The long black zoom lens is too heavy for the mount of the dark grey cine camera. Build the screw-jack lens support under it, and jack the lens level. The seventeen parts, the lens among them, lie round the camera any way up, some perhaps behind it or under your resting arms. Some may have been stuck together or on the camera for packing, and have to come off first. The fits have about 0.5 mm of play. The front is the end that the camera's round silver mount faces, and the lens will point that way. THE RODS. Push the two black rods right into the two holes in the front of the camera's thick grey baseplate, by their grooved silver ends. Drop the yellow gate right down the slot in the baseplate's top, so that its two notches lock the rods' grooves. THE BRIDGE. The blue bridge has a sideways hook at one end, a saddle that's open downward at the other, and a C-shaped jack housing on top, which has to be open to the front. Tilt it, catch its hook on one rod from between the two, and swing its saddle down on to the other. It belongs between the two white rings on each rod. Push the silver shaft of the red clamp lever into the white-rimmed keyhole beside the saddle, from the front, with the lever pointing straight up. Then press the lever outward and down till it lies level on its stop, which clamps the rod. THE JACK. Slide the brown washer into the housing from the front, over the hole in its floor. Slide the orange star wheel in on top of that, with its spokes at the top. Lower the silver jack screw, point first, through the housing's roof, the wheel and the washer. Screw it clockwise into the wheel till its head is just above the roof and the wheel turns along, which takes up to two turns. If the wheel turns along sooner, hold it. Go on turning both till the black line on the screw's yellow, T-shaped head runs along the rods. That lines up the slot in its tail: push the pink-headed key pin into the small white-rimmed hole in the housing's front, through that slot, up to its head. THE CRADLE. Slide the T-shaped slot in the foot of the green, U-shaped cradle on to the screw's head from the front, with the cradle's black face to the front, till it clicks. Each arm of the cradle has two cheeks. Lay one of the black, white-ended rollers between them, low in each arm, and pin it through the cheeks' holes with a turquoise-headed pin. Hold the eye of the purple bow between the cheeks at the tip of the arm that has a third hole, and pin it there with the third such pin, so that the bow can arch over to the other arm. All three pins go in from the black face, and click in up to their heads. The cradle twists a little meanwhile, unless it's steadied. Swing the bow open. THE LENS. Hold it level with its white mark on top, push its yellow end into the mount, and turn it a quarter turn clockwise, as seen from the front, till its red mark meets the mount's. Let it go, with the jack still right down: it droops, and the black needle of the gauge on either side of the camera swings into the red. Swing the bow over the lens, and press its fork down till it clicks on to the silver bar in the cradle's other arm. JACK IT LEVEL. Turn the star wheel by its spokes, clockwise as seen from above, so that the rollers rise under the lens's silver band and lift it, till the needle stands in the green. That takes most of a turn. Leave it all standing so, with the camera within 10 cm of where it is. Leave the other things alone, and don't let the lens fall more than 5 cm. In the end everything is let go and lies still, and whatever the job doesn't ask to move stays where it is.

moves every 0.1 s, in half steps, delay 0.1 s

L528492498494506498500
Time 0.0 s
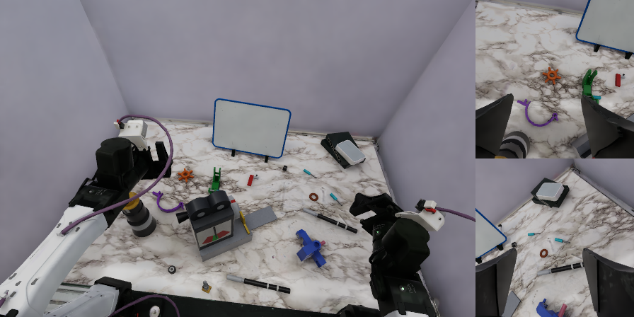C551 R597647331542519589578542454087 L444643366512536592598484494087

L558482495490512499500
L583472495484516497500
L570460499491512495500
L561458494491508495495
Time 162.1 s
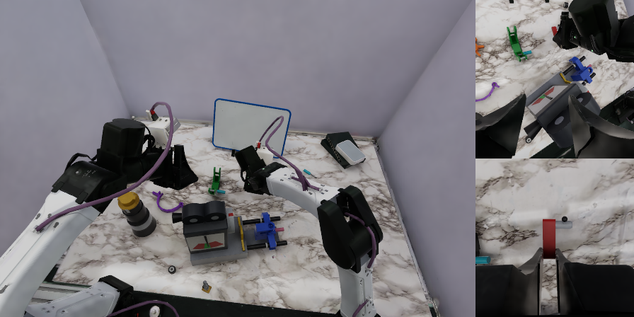C551 R521687369504578562599506486015 L476630343561552560579458456047

R484374472533470527490 L594506494475490465488
R485380468533470527490 L594504494475490465489
R487386469532470525490 L588502494475490465492
R487382467531470527490 L590502493475490465490
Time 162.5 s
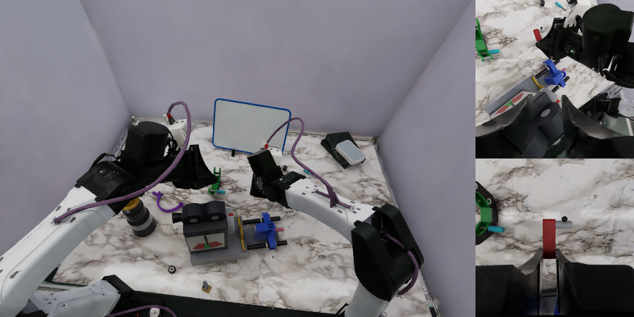C551 R521677361488573568599517499015 L490631341568549554572442462036

R488378465533468527490 L593500491473492464491
R489386467530470526490 L587500491474494469493
R491384462531470527490 L590502493472494468500
R490382459531468527490 L591500491472494468500
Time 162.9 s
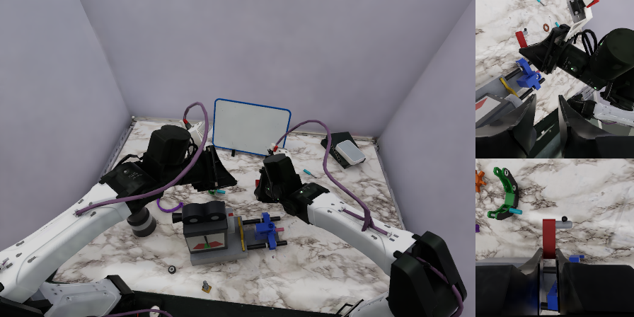C551 R522666353472565571595527513015 L503631339574547549564428472027

R490394459530470524490 L587494490474496469500
R491390455530468524490 L559492493484496476500
R490392459530470524490 L532488499493496483500
R492398458529470522490 L514486502497496489500
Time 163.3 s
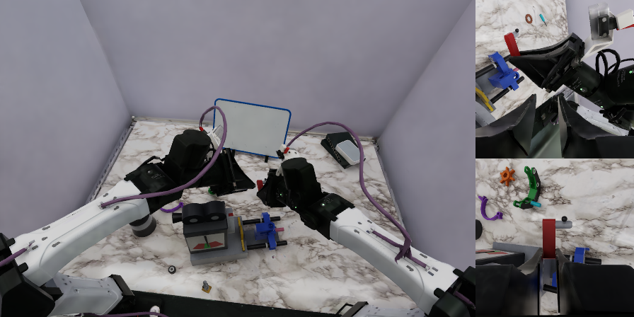C551 R523657345458556571590534527015 L512632338578544545556420481027

R492414472526478519490 L509490499500498492500
R491422476522480515490 L507494498
R492432479521482515490 L507496498
R494434479521482513490 L505498497
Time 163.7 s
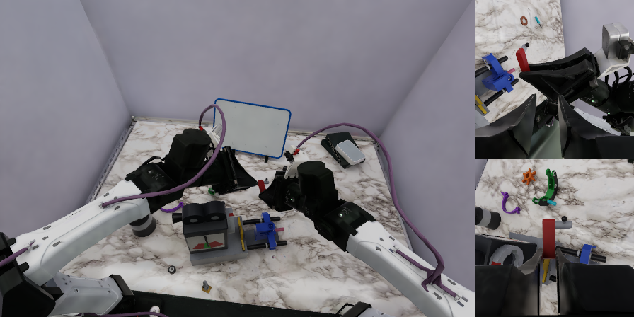C551 R523650340448550570585538536015 L513630339579542545554418482027

R496434480521484513490 L503502497
R495434484519486512490 L499506497
R493440487517488512490 L498506499
R495444488518490510490 L498504499
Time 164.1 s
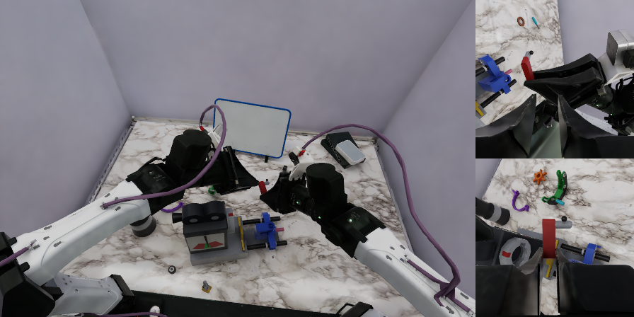C551 R523646337442545568581541542015 L514631338579541545553418482027

R496446486518490510490
R496446486518490510490
R497448491516492509490
R497452495515494507490
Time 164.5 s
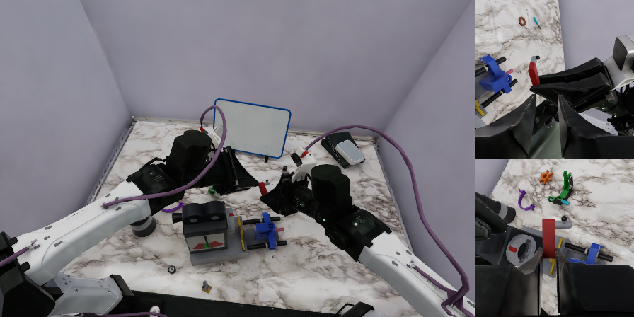C551 R523644335439543567579542545015 L514631338579541545554418482027

R496458499515494505490
R496460499513496504490
R497460501513496504490
R497460501513496504490
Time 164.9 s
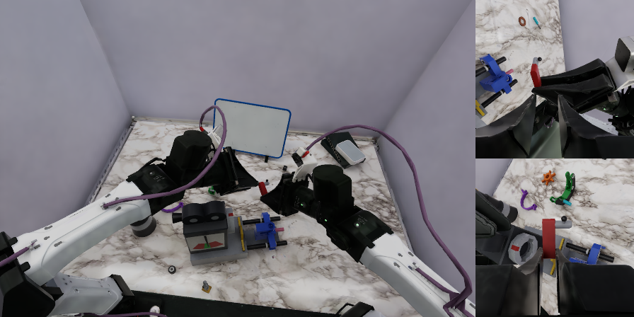C551 R523644335439542567578542546015 L514631338579541545554418482027

R497462501513496504490
R497464503511498505490
R496470505509500505490
R496476507507500504490
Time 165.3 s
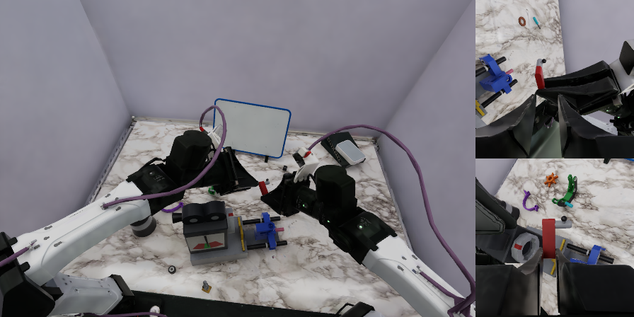C551 R523641334437540567577541548015 L514631338579541545554418482027

R498480508505500504490
R498484506
R499492504
hold
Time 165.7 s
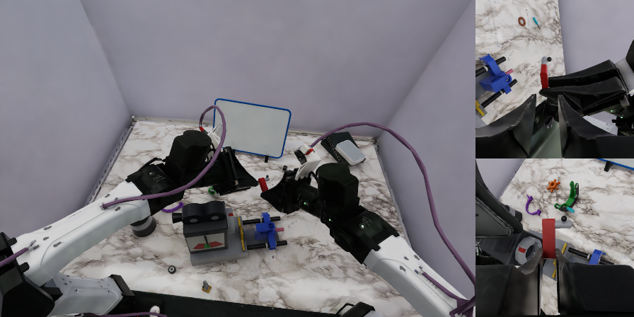C551 R522638335436537568577541549015 L514631338579541545554418482027

R500504500
R500506500
R500506500
R500506500
R500506500
R500506500
R500506500
R500506500
R500504500
R500506500
R500506500
R500504500
R500504500 L512508508502496501500
R500504500 L521514513502492501500
R500504500 L524516516504492501500
L526520523502492501500
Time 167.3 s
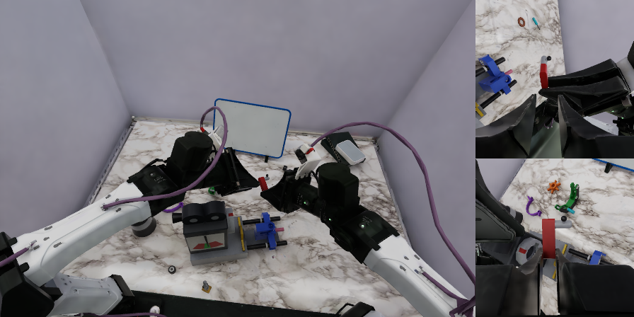C551 R522638335436537568577541550015 L515631338579540547554418481027

L525524529502492501500
L525522529500492500500
L520518523500494500500
L521514521
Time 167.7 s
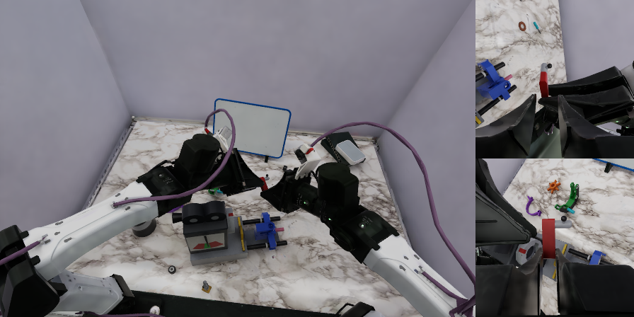C551 R522638335436537568577541550015 L518633340577541549555418482027

L521512521
L523512522
L521510521
L517504518
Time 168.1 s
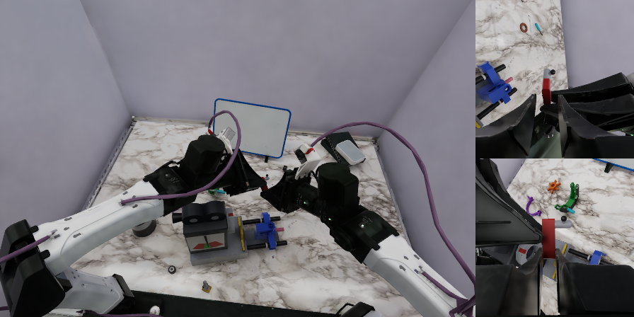C551 R522638335436537568577541550015 L520636341577542549555418483027

L514496515
L510492514
L511492512
L511494512
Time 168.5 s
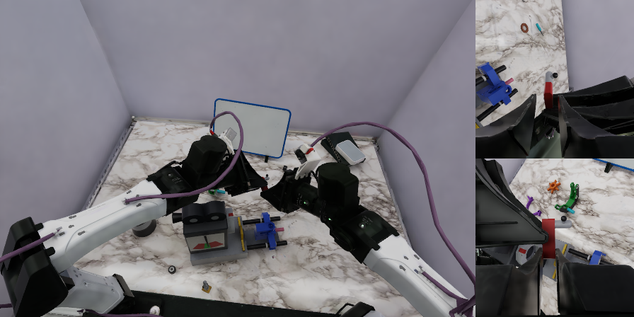C551 R522638335436537568577541550015 L520636342577542549555418483027

L511494512
L509494511
L506490508
L505484506
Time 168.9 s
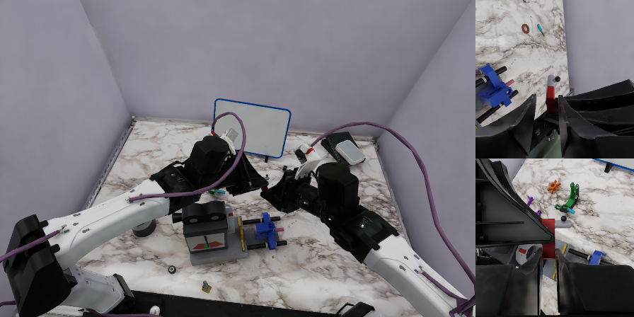C551 R522638335436537568577541550015 L521637343576542549556419484027

L501486503
L499492502
hold
hold
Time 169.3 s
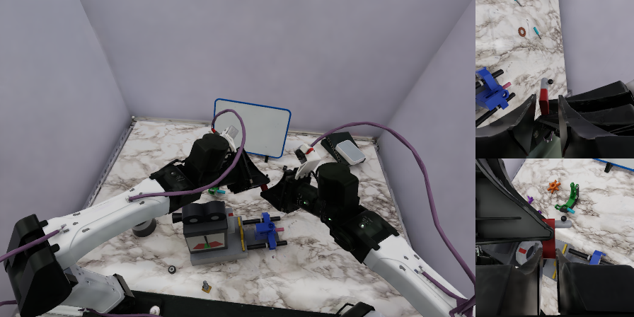C551 R522638335436537568577541549015 L522635343577540550554418482027

hold
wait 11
L501502498500500500474
L501502498500500500474
L501502498500500500483
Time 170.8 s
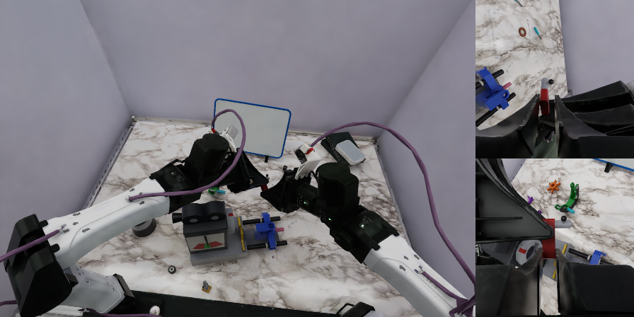C551 R522638335436536568577541549015 L521636344575541551556419484010

L503496499501502498492
L503496499503502499492
L503498499501502498492
L503498499
L503498499
L503496499
L503498499
L503498499
hold
hold
hold
L503496499
L503498499
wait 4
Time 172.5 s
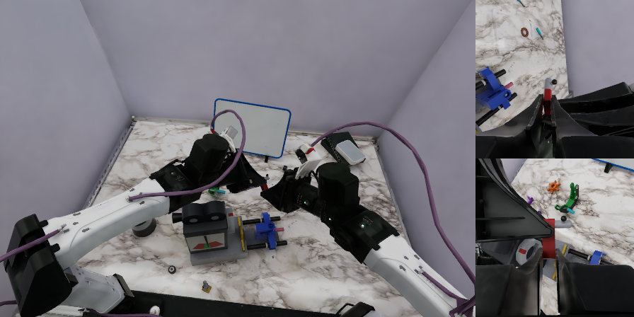C551 R522638335437537568577541549015 L521636344576541551555418483010

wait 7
R501502498501500498515
R501502498501500498515
R500502500501500498514
R501496503 L495508503499496504492
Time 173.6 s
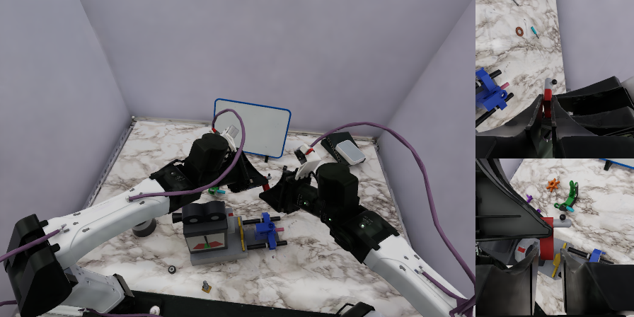C551 R523640335437538567577541549029 L523634343579538549552417480010

R499492504 L490514505498494508492
R499492504 L490516505498492508492
R499492504 L490514505498494508492
R514484490 L491514503498494506492
R525478474 L491512503498496506492
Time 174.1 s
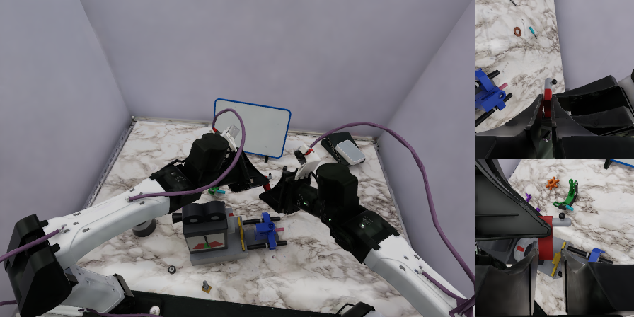C551 R523640335437539567577541549029 L522634343578539549553417481010

R525478472 L493508502
R530478465 L496506501
R525486466
R523496465
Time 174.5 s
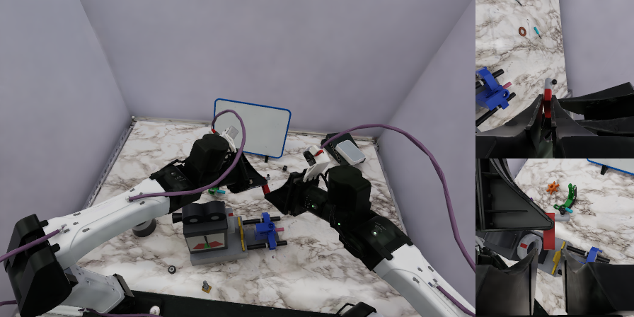C551 R527635332438535570577540549029 L522636343577540550555418483010

R521498467
R518498470
R515498473
R514498475
